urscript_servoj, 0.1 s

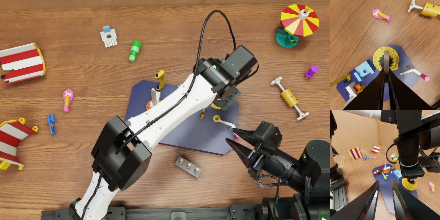R joints 1 21 30 -34 -46 -18, 182 -126 253, 62 73 -30, 76 -65 -2, 26. L joints -50 124 113 -58 -4 -3, 341 -126 137, 28 -22 -94, -71 -70 -5, 8. Camera 30 36 886, 33 -1 -94, -2 -100 0
servoj([0.0178, 0.3724, 0.5260, -0.5931, -0.8019, -0.3063]) # right
rq_move(183) # right
servoj([-0.8654, 2.1727, 1.9724, -1.0111, -0.0735, -0.0466]) # left
rq_move(233) # left

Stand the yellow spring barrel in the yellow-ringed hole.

rq_move(182) # right
servoj([-0.8775, 2.1808, 1.9139, -0.9608, -0.0391, -0.0441]) # left
rq_move(255) # left
